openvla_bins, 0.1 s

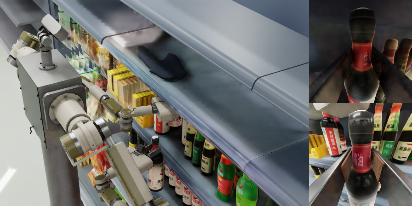R 3 196 2059, 72 -36 59, 69 37 -62, 33. L 167 8 2124, 97 -12 22, 25 51 -82, 33. Camera 1343, 0 -85 -53

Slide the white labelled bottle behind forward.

128 128 128 128 128 128 0 128 129 128 128 129 129 203
